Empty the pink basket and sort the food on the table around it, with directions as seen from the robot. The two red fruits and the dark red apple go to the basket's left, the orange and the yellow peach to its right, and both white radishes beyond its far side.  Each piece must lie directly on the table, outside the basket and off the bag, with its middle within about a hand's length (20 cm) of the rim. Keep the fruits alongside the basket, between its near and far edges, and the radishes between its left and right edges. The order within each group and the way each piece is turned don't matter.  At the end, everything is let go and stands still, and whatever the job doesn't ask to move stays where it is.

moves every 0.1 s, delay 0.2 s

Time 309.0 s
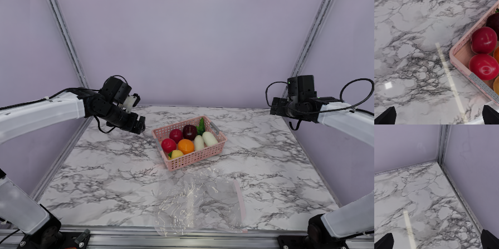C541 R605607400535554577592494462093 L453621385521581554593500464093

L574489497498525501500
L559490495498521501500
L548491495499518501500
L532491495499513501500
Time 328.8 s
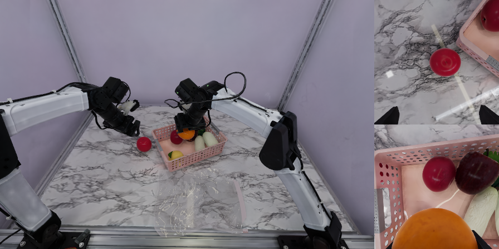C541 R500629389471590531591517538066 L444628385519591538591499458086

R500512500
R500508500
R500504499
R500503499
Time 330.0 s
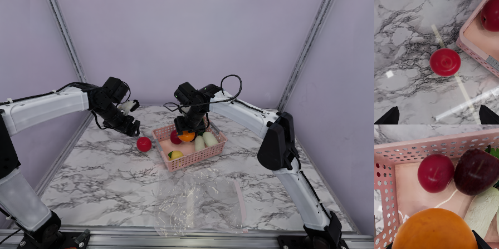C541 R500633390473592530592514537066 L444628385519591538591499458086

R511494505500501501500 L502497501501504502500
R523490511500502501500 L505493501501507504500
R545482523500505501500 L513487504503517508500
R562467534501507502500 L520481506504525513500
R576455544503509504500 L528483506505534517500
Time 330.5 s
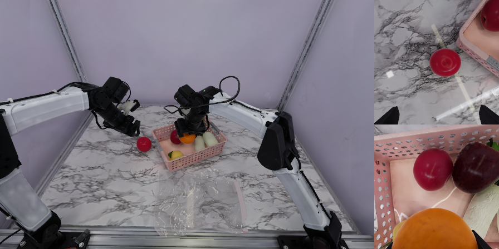C541 R503637390477593528592512536066 L445627386518590538590500456086

R583454543503508504500 L533488503505540521500
R582471537500508502500 L535498502504543524500
R580488531497507500500 L535504502504544525500
R575511528493507499500 L536508504505544525500
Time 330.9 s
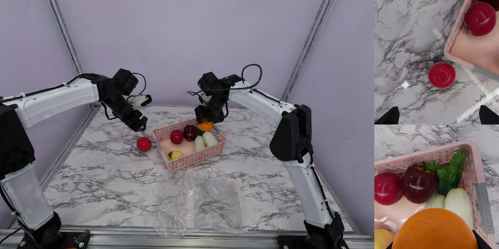C541 R525629405479592534596513525066 L453623390518590539574513435086

R572527526491507498500 L537511504506544525500
R568542526490508498500 L538514505506545525500
R565557526488508497500 L540516507506545525500
R558565524488507497500 L541518508506545525500
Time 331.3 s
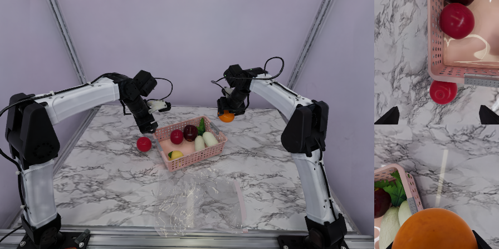C541 R552629417485593535599511511066 L467626394514591538535531411086

R552562524490507498500 L541520508507544525500
R538547521495504500500 L537519506506542523500
R528533519499503502500 L535517504506539522500
R514519515502501503500 L528513503504533519500
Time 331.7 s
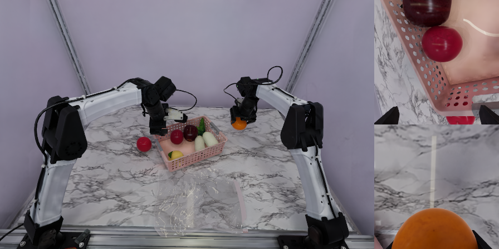C541 R570650423494597522600507500066 L480634398511592539491540409086

R506515510502499503500 L523510501504528516500
R502515504 L514506498502521513500
R501514501 L507503495501515510500
R501510501 L504500494500511507500
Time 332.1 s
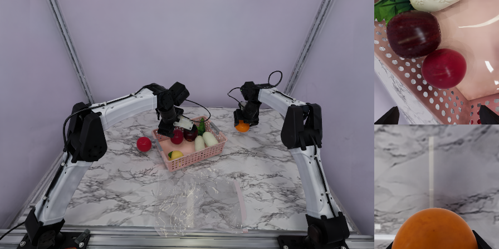C541 R573655426494597525600507499066 L488638401510591540463541417086

R501509500 L502499493500508506500
R501507500 L503499493499506505500
R502507499 L503500493499505504500
R502507498498500502500 L503500493499505504500
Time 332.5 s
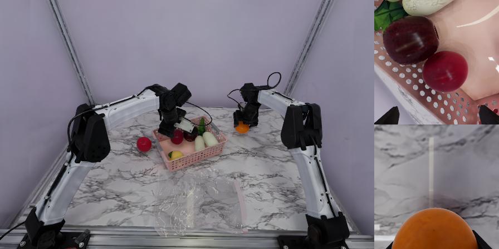C541 R573656427494596526600507500066 L489638402509591541457540419086

R502507498498500502500 L502501491499504504500
R502506498 L502501491499504504500
R502504499 L502501492499503503500
R502503500 L501500495499502502500
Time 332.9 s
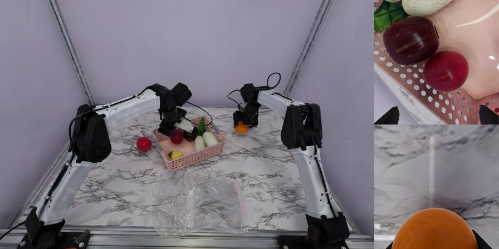C541 R573656427493596525600508500066 L489638402509591541455540420086

R501503500
R500502499 L498499501
R499501499 L499500502
L499501502
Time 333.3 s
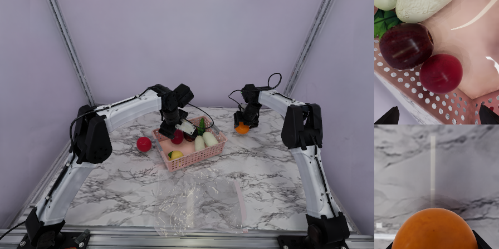C541 R574657427492597524600509500066 L490638399508592540452538421086

L499501502
hold
hold
hold
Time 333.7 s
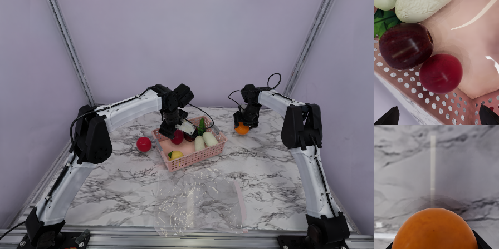C541 R574658426492597524600509500066 L490638399507592539452538421086

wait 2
R499498501
R500498501
R500498501
R500498501
R500498501
R500498501
R500498501
R500498501
R500498501
R499498501
R499498501
R500498501
R500498501500500500518 L501510504
R500498501500500500518 L501520508499500500500
R500499500500500500514 L502532512
R500502498 L500542514
R501497496 L498541514
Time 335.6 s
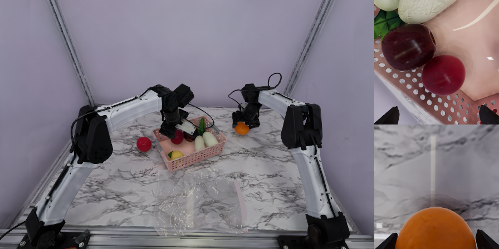C541 R574656427491596525600509500083 L491640401508591540452539421086

R501490495 L498533513
R502479491 L500523512
R502467489501499500500 L501519511
R500459481503497500500 L501518508
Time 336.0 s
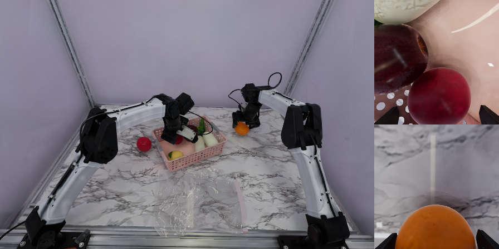C541 R574656426492597523600509500083 L491651404506592539453537420086

R499450475506495500500 L499517507
R497447467508492499500 L498513505
R494451466511490499500 L498508503
R489460465512488499500 L498505502
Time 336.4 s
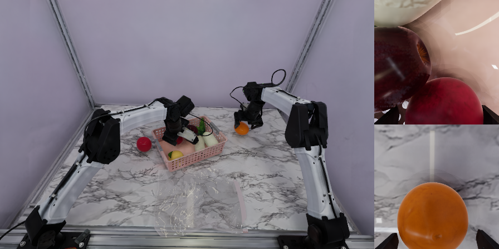C541 R575650420492597521600508501083 L491655406507592540453538420086

R486468464512487499500 L498504501
R487471466513488498500 L498504501498501500495
R489471468514488498500 L498505500498501500495
R491471472514489498500 L498504500498501501492
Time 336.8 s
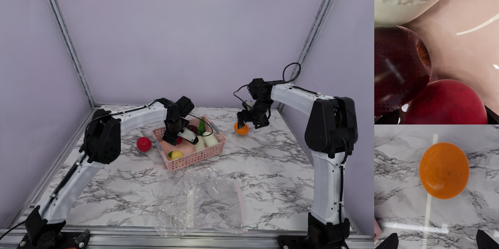C541 R572639405490596526599507513083 L491655407507591540453538421086

R492473475513490498500 L499502499499501500492
R494477480512492498500 L500499499499501500492
R496482482510493498500 L501498499500500500492
R497486486508495498500 L500485497501500499492
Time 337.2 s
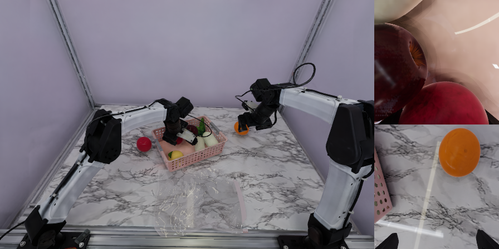C541 R569632395487593534597505523083 L491657407507592538452537420075

R499489489507496498500 L500472495502500498492
R499491493506497498500 L500451491504500497492
R500493495506497498500 L500431488506500495506
R500494497505498498500 L501420487507500494500
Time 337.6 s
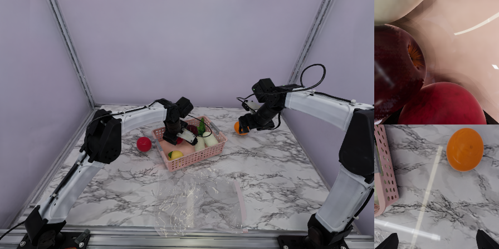C541 R568630391486592536596504527083 L491657407507592538452536420073

R501494498505499498500 L502415489509499493500
R501494499505499498500 L504429491508499494500
R501494499505499499500 L503449490506499496500
R501494499504499499500 L502466490503499497500
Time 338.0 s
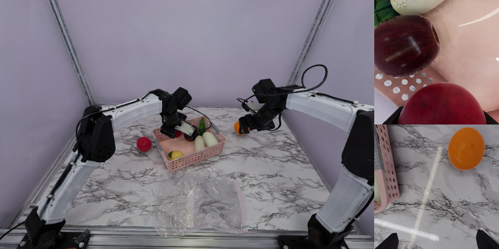C541 R568630391486592537596503528083 L490641406511590542453542422072

R501494499504499499500 L501473491503499498500
R500494500504499499500 L501473493503499497500
R500497501503500499500 L502472495504498497500
R500499501 L502472495504498497500
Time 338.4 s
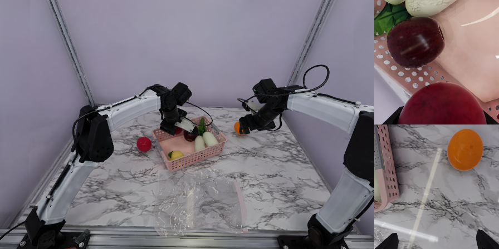C541 R568628390486591539596502529083 L490639404511590542452541422072

L502472495504498497500
R500502500 L503473496504499496500
R500502500 L503476498504499497500
R500502500 L501485500503499498500
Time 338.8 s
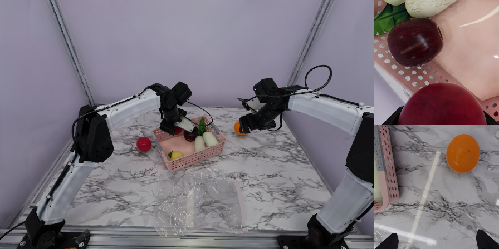C541 R568628390487590541596501529083 L491636403511590542453542422072

R500502499 L500498502
R500502499 L498508501
R500502500 L499510500
L499510500
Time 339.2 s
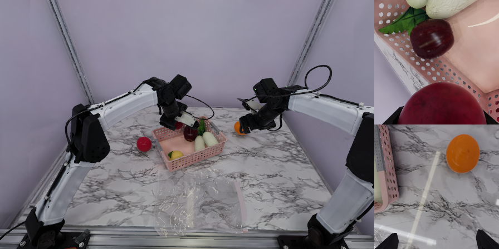C541 R568628390487590541596501529083 L491629403514588546455547424072

L499510500
L499510500
L499510500
L499509500
L500508500
L501505501
L501505501
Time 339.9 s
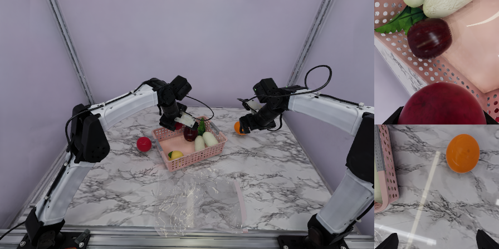C541 R568628390487590541596501529083 L491630403513588545455546423072

L501504501
L501504501
L501504501
L501504501
L501503501
L501502501
hold
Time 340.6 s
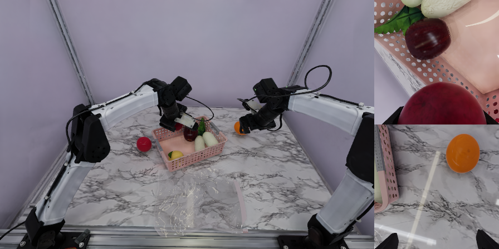C541 R568628390487590541596501529083 L491631403513589545455545423072

L501498501
L500498501
hold
R488499497497496502500 L492493493
R475500494494493504500 L484489485500499500500
R453500490489486507500 L466478468499498501500
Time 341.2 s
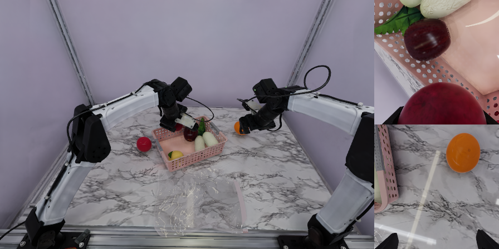C541 R568628390487591540596501529083 L491633403512589545455545423072

R434497486486481511500 L454453458502497498500
R422498481484478513500 L445441451504496495500
R419500476482477514500 L441445448505495494500
R419504473481477513500 L441472448504494496500
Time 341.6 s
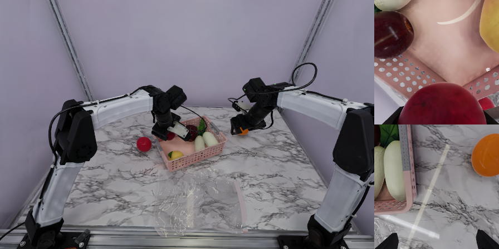C541 R556629390479593530592508539083 L480635392506592538452536420072

R420506472480477513500 L440500449501493498500
R421508472481478512500 L450527460500493499500
R422509471481479512500 L461539471501493499500
R429510471483482511500 L478544488503494497500
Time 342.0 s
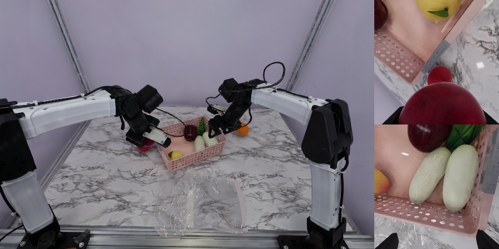C541 R528633385463593506578527556083 L459631371505593537455535418072

R435509472484483510500 L490546498504495496500
R451506475487487508500 L499537507506496495500
R462501479489489507500 L503530511506497495500
R479498482491493505500 L504521512506497495500
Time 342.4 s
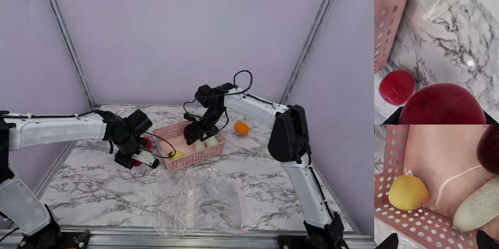C541 R506639381456589488565541564083 L452648364502594535456532416072

R487494485493495504500 L503517510504497496500
R494493487495496503500 L501510508503497498500
R495493489496496503500 L500504507502497498500
R495494491497496503500 L499502505502497499500
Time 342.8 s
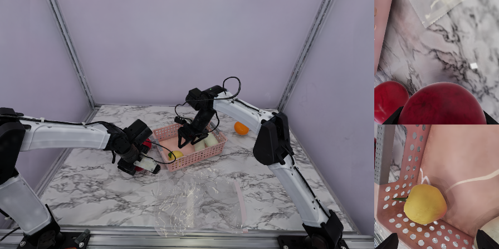C541 R502640379455587482562546564083 L453654366504592538458536417072

R495495491497497503500 L497501503
R495495491498497503500 L496501502
R495495491498497503500 L496501501
R496495492498497502500 L495501501
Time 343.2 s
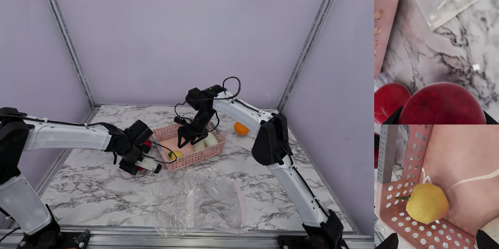C541 R501640378454587481561547563083 L454655367506592540459539417072

R498496494498498502500 L496501500
R500497497 L496501500
R500497500 L498501500
R501498501
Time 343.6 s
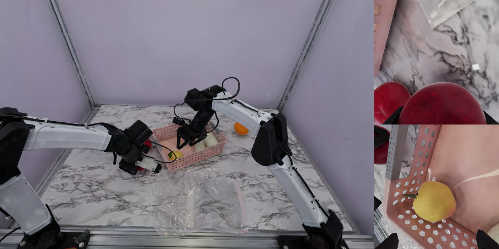C541 R500639376453585477559549564083 L454655367505591540460539417072

R501499502
R501499502
R501499502
R501499502
R501499502
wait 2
R498503499500501499500 L500500500500501500518
R496506497499502499500 L500500500500501500518
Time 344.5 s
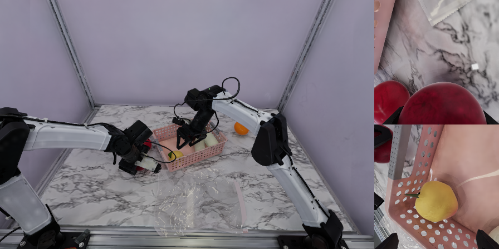C541 R500639376453585477558550564083 L453655367504591540460539417072

R493515494498503498500 L500500500500501500514
R489523492497505497500
R485526489497505497500 L500491497
R481523491499505499500 L499483493500500499500
